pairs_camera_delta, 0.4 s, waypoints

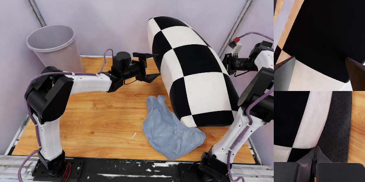R 403 -106 771, -60 -17 79, 80 -19 57, 0. L 92 -125 708, 79 -36 49, -14 -90 -42, 87. Camera 712, 1 -62 -78

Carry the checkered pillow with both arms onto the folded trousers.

R: position x=-37 y=+22 z=+18 rotation rx=+2.0 ry=-10.4 rz=+1.9 | L: position x=+15 y=+30 z=+24 rotation rx=+4.0 ry=+4.0 rz=-1.8 grip=-1
